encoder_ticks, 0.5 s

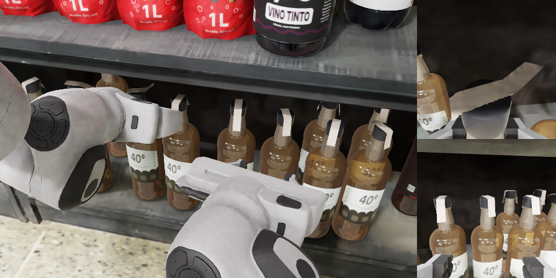R joints -50 -61 88 -155 10 192 105, 468 -33 232, 93 -17 -33, -18 -98 0, 64. L joints -42 7 40 -145 10 210 34, 591 221 226, 85 -8 -52, -10 -100 0, 29. Camera -23 -55 719, 74 17 -65, 22 -97 0
1482,1350,3046,288,2166,4235,3245,64,1565,2126,2506,395,2166,4434,2431,29

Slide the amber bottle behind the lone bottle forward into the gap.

1482,1350,3046,288,2166,4235,3245,64,1549,2105,2512,373,2136,4436,2464,62
